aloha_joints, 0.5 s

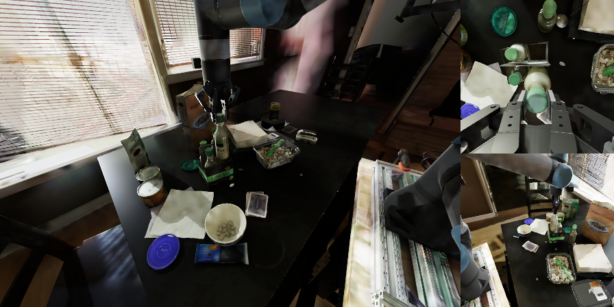R joints -184 -79 103 -114 -90 24, 549 95 276, 0 1 -100, -47 -88 -1, 25. Camera 248 432 463, 50 -63 -59, -80 -60 -4
[-3.215, -1.382, 1.793, -1.988, -1.568, 0.418, 0.29]

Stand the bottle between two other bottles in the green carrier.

[-3.216, -1.278, 1.913, -2.206, -1.568, 0.417, 0.00]
